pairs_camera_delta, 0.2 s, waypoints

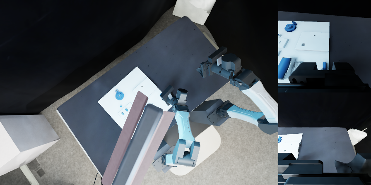R 372 -151 871, -44 -49 75, 80 -60 8, 74. L 174 31 1058, -51 -39 76, 69 -71 10, 11. Camera 1075, 0 -13 -99

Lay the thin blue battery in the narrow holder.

R: position x=+0 y=+0 z=+0 | L: position x=+1 y=-1 z=-26 rotation rx=-0.7 ry=+0.1 rz=+0.5 grip=-11
